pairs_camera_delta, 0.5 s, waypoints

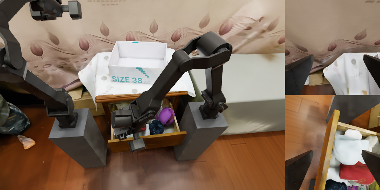R -67 174 654, -35 53 77, -32 -84 43, 85. L -343 -345 641, -6 -18 98, 100 -6 5, 86. Camera 810, 1 -64 -77

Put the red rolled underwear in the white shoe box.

R: position x=+40 y=-46 z=+28 rotation rx=+9.2 ry=-11.0 rz=-39.2 grip=-19 | L: position x=+0 y=+0 z=+0 rotation rx=+0.0 ry=+0.1 rz=+0.0
